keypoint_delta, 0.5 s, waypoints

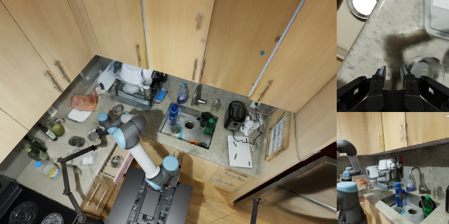R -584 1607 794, -22 97 -6, -95 -23 -20, 28. Camera 1876, 0 84 54, 100 0 0

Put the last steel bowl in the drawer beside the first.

R451499522508502505496502519
